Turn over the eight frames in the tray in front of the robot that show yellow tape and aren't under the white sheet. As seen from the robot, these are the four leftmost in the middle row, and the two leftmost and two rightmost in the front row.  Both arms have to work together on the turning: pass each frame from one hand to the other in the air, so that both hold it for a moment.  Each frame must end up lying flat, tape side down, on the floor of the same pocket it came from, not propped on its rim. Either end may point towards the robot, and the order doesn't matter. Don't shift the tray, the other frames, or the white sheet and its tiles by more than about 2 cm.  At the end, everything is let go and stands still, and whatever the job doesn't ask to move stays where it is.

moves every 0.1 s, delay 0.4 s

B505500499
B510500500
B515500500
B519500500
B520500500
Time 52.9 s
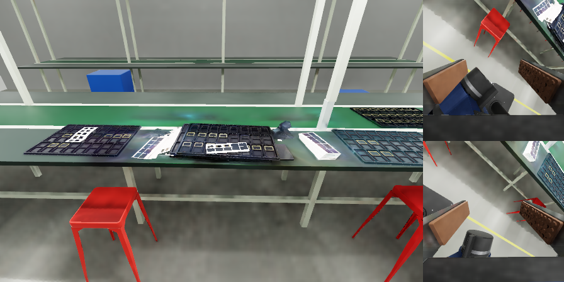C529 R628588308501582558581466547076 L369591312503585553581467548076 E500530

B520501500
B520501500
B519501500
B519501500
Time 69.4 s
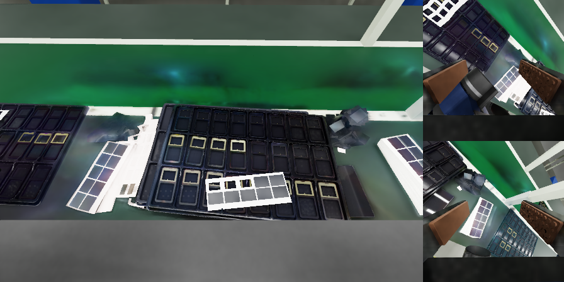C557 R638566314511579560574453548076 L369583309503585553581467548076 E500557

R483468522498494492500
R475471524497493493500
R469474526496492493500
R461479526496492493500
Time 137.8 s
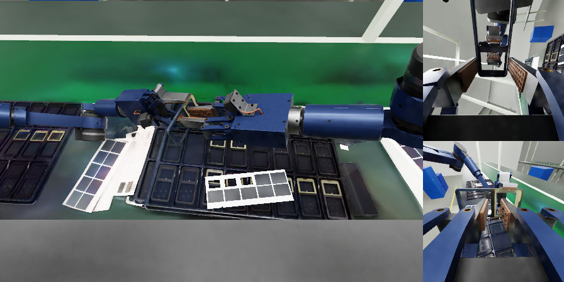C557 R484579314412534533535500593020 L487579319588465466532594486048 E500557

R509497497499499494500 L493505503503498511500
R512499500498499492500 L493508504504498513500
R513502504496499490500 L496513504505498514500
R510502504496500493500 L498510503504498510500
R510504503496500492506 L499509503504498510500
R511507504497498488506 L499512505504498513500
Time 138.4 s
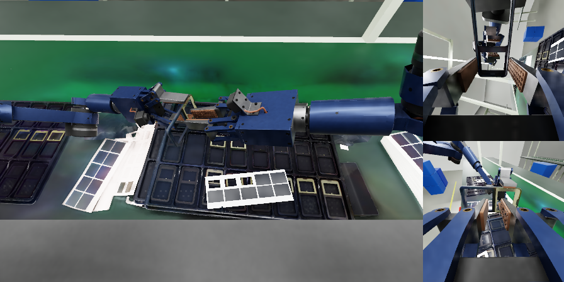C557 R487580313414541532534498594020 L486581320591476467521597489048 E500557

R508505503496499491500 L499510504503498511500
R507506502496499491500 L499510504504498511500
R509509505497498488500 L500512505505499513500
R507507504498498490500 L500510504504499510500
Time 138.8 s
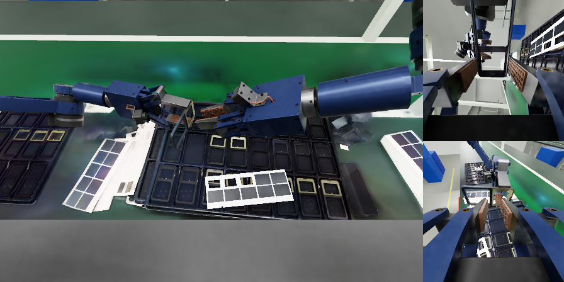C557 R492581315421554528531497595023 L485586321595496469503600495048 E500557

R507507503498498491500 L500509504504498510500
R509509504497498489500 L500512505504498513500
R507507503497499490500 L500510504504499511500
R506507503497498490500 L500509504504499511500
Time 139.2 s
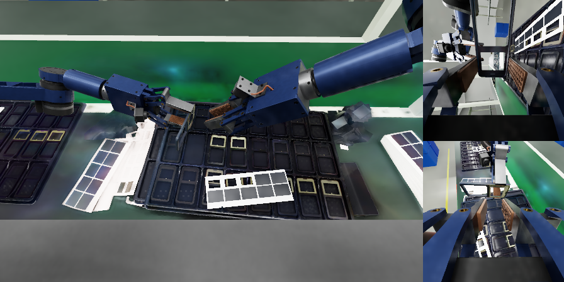C557 R496584317430568524529496596025 L485591323595515471485599501048 E500557

R507509504497498489500 L500512505504498512500
R505508504498499491500 L500510504504498510500
R505508503498498490500 L500510504504498511500
R508510503497497488500 L500512505504498513500
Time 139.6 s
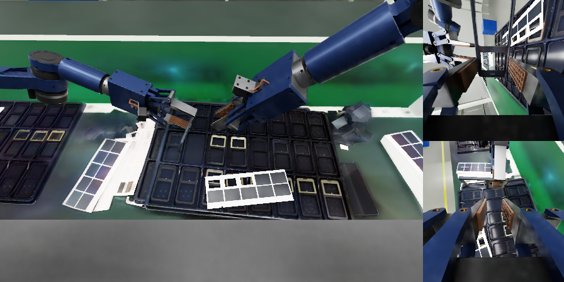C557 R500588318442579519526496597025 L485596325591533475467594505048 E500557

R506508504497498490500 L500510504504499511500
R505508503497499491500 L500510504505499511500
R507510503497498489500 L500512504505499512500
R506509503497498490500 L501509504504499510500
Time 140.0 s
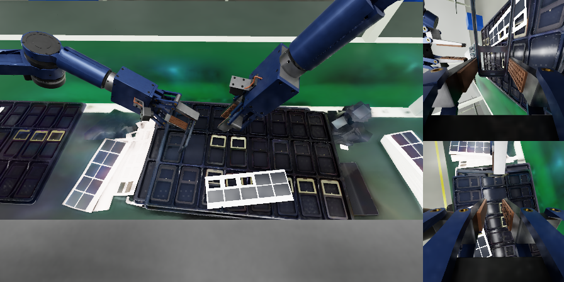C557 R503592320456588514522496597025 L484601327584551481450586509048 E500557

R505509503497498490500 L501510504504499511500
R506511503497498488500 L501512505504499513500
R505509502498498490500 L501510504505499511500
R504509503498498492500 L501509503504499511500
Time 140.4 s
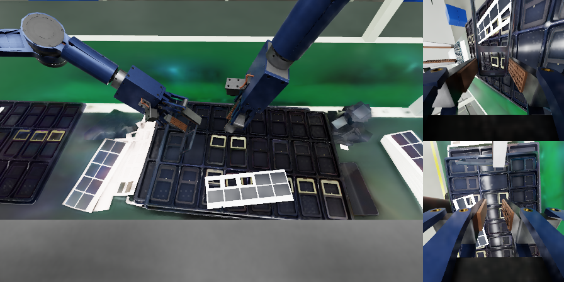C557 R506595322470595509519497598025 L484606328574566486435575512048 E500557

R506511503497498491500 L500512504504499513500
R505510502498499492500 L502510504504499510500
R505510502498499494500 L502510504504499511500
R506511503498499495500 L501512504504498513500
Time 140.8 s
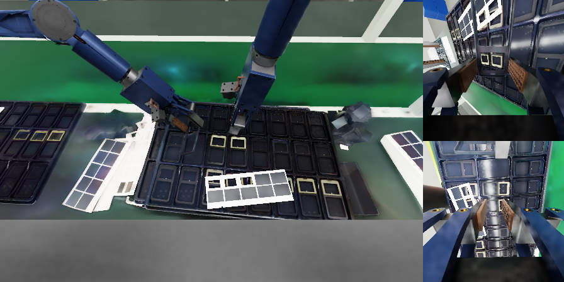C557 R509599323486599504516498599025 L484611330561579492422561514048 E500557

R505510503499499496500 L502510503504499510500
R505510503 L501510502504499511500
R505511504 L500512503504499513500
R505510502 L502510502504500510500
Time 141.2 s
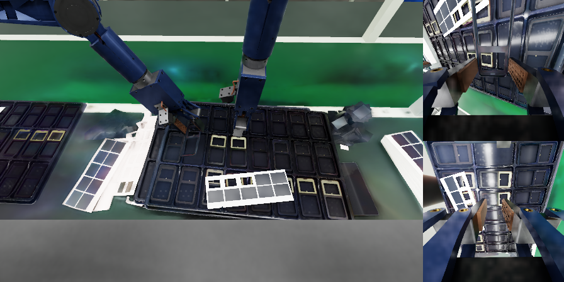C557 R512603324497600500514500599025 L484616332545589498412545514048 E500557

R505510502 L502511502504499511500
R506511503 L501513502504498513500
R505510503 L502510501503499510500
R504511503 L502510501503499510500
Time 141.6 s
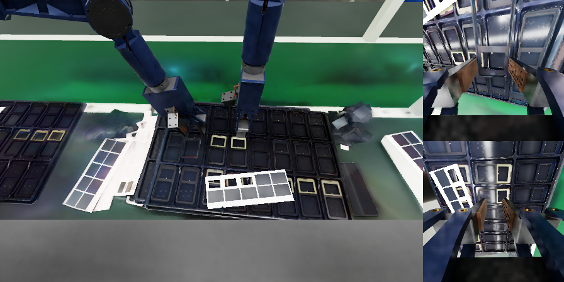C557 R515608326500600500513500599025 L484620334529596504405528515048 E500557

R505512503 L501513500503499511500
R505510502 L501512500503500508500
R504511502 L501512500501500503500
R504513502 L501513499
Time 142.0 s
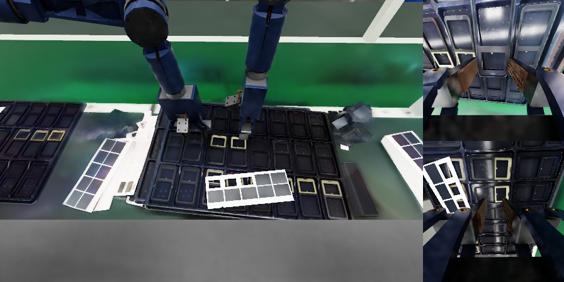C557 R517612327500600500513500599025 L484625335511599510401510513048 E500557

R503508501 L500509499
R502508501 L500505500
R502511502 L500505500
R501510500 L500503500500500500514
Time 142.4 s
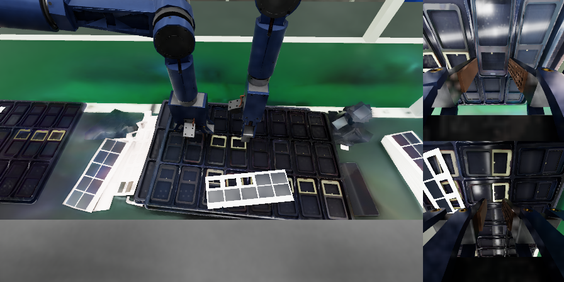C557 R519617328500600500513500599025 L484629335502599514401500513048 E500557

R500507500 L500501500500500501508
R497504500 L500495500500500499505
R494503500 L500490499499500497500
R490503500 L498488500497500493509
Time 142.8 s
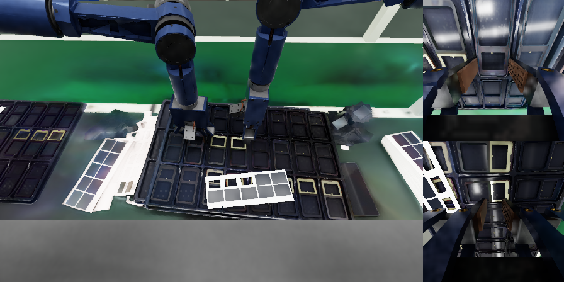C557 R520621329500600500513500599025 L484632335502599514401500513049 E500557

R487502499 L498488501495500488509
R489502499 L497490501495500490507
R489502500 L495491501495500491500
R487502500 L494489500495500488500
